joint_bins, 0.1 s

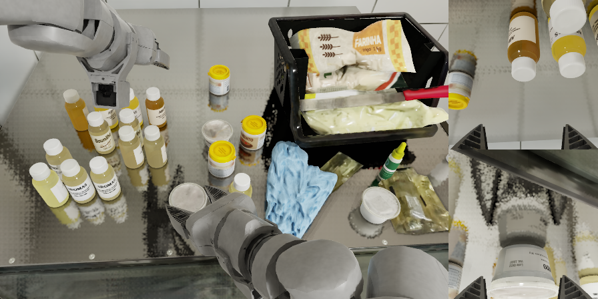R joints -50 -66 -13 -136 -79 55 35, 557 -125 45, 70 39 -60, -49 87 -1, 69. L joints -49 0 128 -51 22 -29 -34, 807 -42 175, 74 -11 -67, 15 99 0, 72. Camera 246 -148 547, 65 -7 -75, -7 -100 4

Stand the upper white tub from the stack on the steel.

129 128 128 128 130 128 130 184 128 128 128 128 128 128 128 155
